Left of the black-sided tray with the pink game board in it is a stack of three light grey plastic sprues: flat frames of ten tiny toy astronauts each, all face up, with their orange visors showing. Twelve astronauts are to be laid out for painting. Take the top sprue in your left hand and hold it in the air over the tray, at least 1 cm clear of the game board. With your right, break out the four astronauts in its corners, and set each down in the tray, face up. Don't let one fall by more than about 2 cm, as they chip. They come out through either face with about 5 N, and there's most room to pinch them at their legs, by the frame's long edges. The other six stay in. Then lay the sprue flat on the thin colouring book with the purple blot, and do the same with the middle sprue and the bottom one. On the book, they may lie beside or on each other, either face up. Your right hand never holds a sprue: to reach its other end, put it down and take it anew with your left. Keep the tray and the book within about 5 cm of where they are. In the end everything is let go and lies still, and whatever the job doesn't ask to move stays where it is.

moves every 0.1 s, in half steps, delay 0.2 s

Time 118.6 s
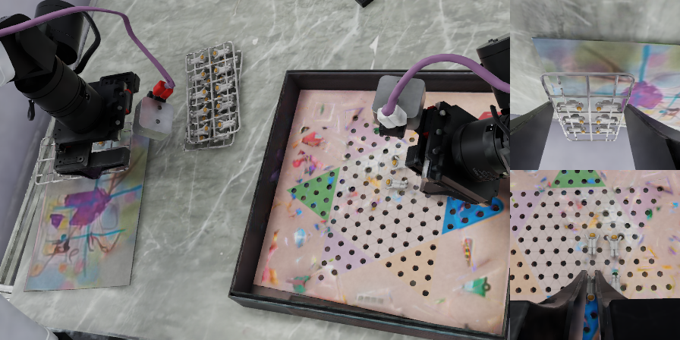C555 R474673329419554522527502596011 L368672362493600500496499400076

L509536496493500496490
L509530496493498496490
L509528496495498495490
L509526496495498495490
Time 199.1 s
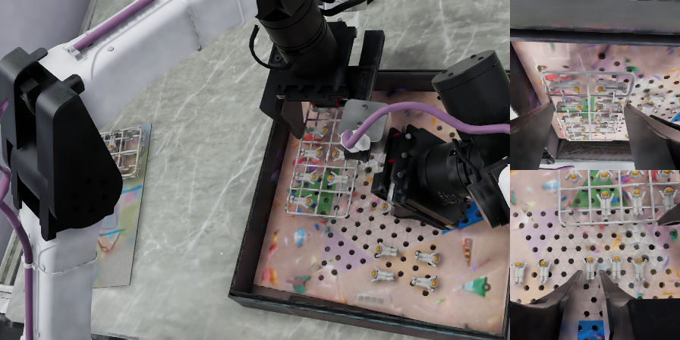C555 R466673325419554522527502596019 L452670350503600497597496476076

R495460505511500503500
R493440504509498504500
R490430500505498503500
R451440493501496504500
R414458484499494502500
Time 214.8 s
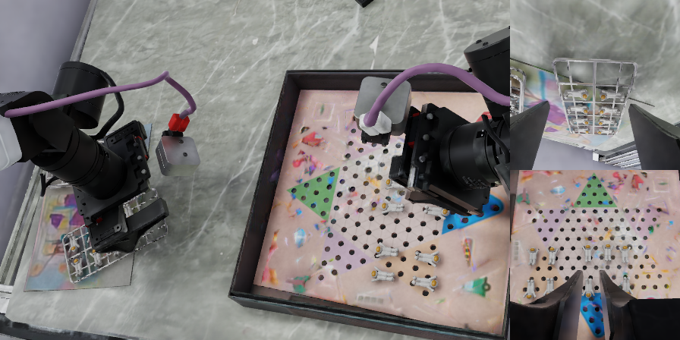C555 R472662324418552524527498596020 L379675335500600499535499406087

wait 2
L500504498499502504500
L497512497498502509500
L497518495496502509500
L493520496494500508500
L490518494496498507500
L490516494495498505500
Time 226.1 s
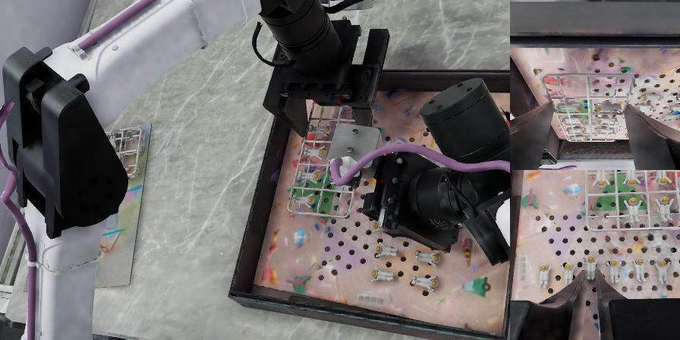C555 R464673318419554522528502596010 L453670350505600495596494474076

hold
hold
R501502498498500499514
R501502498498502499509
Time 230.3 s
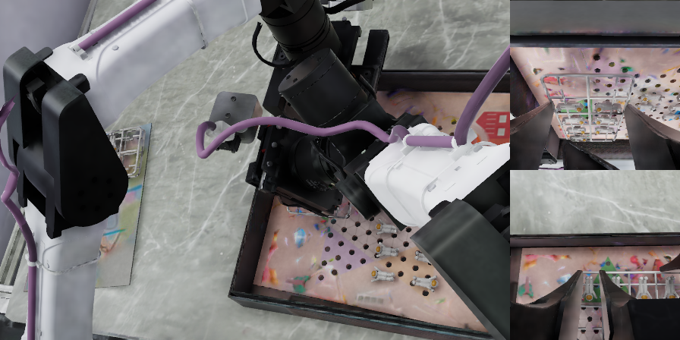C555 R437665330418554521525501597019 L453670350504600495596494474076

R503504495
R504508493
R504514493498500499500
R506520492
R508526490495500495500
R508528490495500495500
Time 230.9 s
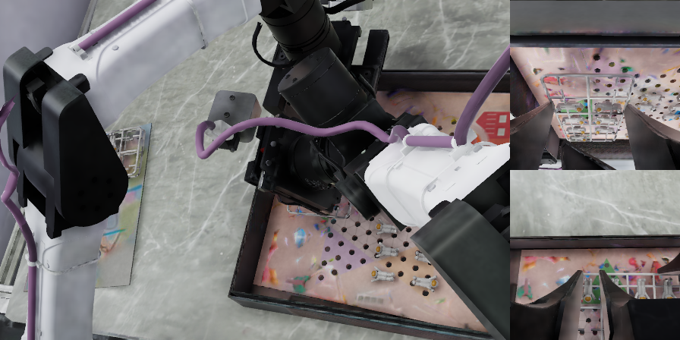C555 R436664330418553521525500597019 L453670350504600495596494474076

R508528490493500496500
R508526490495500495500
R508522490495500495500
R508520490
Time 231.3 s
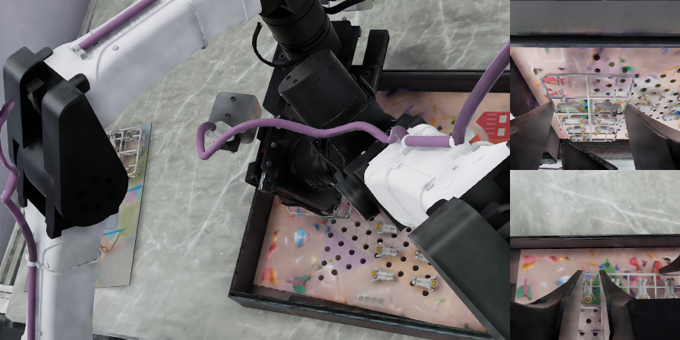C555 R436665330418553521525500597019 L453670350504600495596494474076

R508520490
R508520490
R508518490
R508516492
R505510495
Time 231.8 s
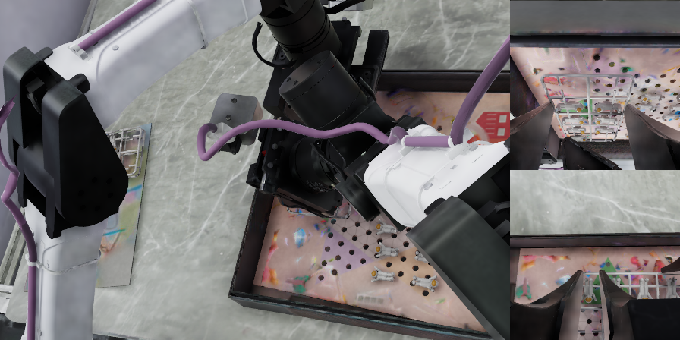C555 R437667329418554521525501597019 L453670350504600495596494474076

R503508495
R503506495
R503506495
R503506495
R503504495
R503504497
R501504498
R501504498
R501504498
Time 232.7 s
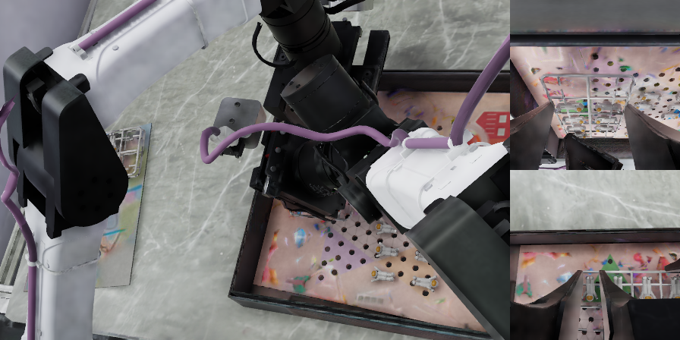C555 R437667329419555520525502597019 L453670350505600494596494474076

R501504498
R501504498
R501504498
R501504498
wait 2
R501502498500500500481
R501502498500500500481
R500500500500500500489
R499496502500500502490
R499496502500500502490
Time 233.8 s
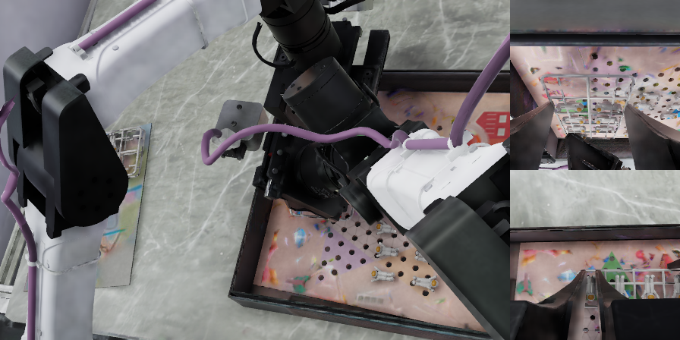C555 R438668328419556520526502597011 L453670350505600494597493475076

R499486502503500503490
R497478503
R499466502
R498454500500500502490
R498444500
R498434500
R510430498
R519430495 L497500503
R552436487505500505490 L497500505
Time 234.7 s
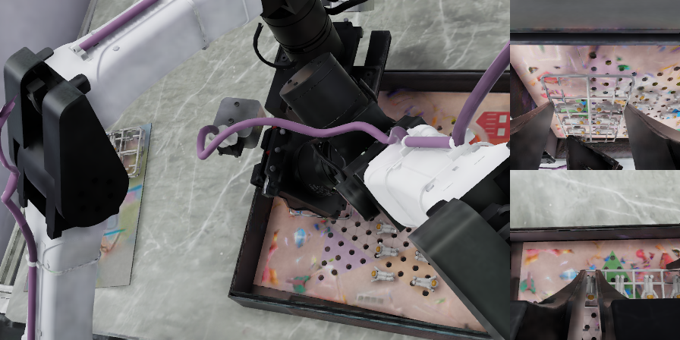C555 R438666328420557519526504597011 L453670349506600494596493475076

R583446478508500506490 L494500510
R617456465508500506490 L493500512505502503490
R642462465506504507490 L481502523510506508490
R639474472508504506490 L475502525508504508490
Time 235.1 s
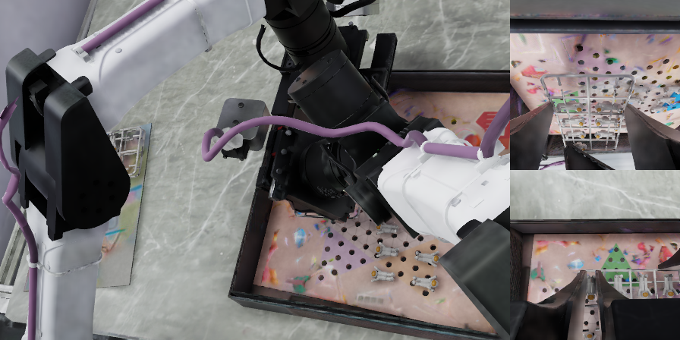C555 R445663323419556519524502597011 L456670347508599492597490476076

R608476478515498511490 L497498505
R571496480517494510490 L516492488496498493490
R552512485517492510490 L520486483496498491490
R525516500519492510490 L521470485496498491490
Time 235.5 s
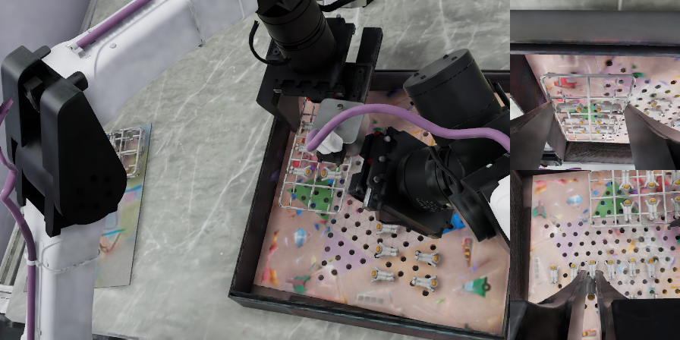C555 R469667316421558521530506595011 L450671352501600498596498473076

R508508517524494513490 L521452485497498488490
R495500528523494511490 L506434484497504488490
R493498529517496510490 L491422482499512488490
R493490529515496509490 L455420474498528490490
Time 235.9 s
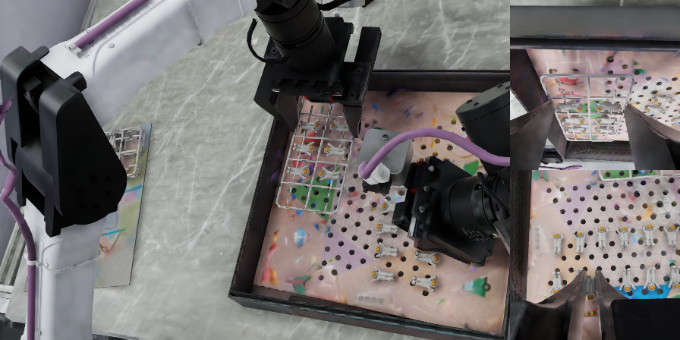C555 R472673313421558520529506596011 L450669352501600497596499472076

R497490521510498508490 L425416471501542487490
R497488519510498506490 L378428464502558489490
R498488519510498506490 L354444468502572489490
R498488519510498506490 L343464473505584488490
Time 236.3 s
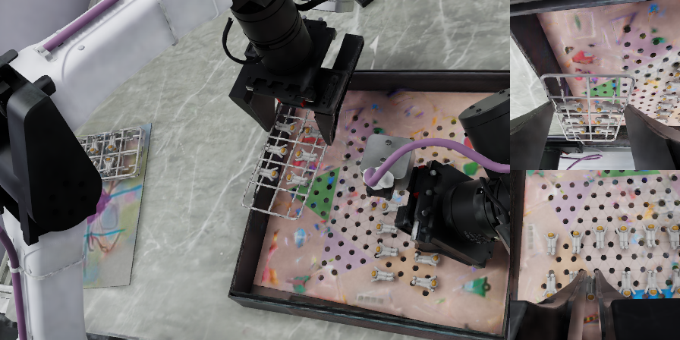C555 R471675314420557520528505596011 L434661346497600493588499453076

R497488519510498506490 L342476479507594488490
R498488519510498506490 L341484481510598489490
R498488519512498505490 L342484485510602489490
R498488519511498503490 L347500488510602489490
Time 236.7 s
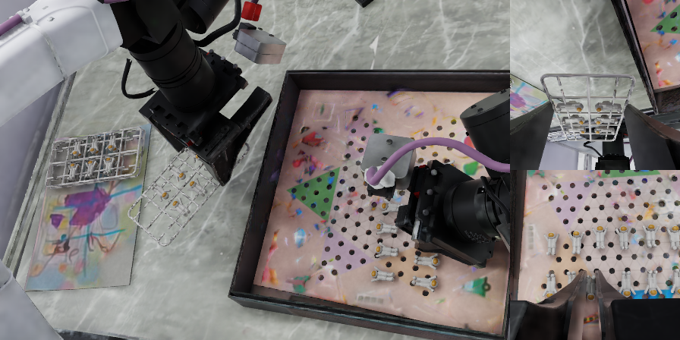C555 R471674314420556520528506596011 L408659340495599491567497426076

R498488519509500504490 L349516490510602491490
R498488515509500502490 L369542493509594494490
R499488513507500502490 L388558499509586494490
R498488511 L422562509511572493490
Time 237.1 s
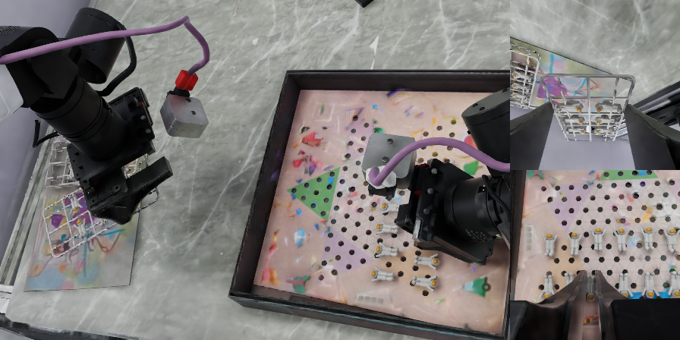C555 R471674315419555520527504596011 L380661335493599493531495405076

R500490508 L447562517512560491490
R499492506 L477550524514542490490
R499492504 L496542528514528490490
R497492503 L512534524510516491490
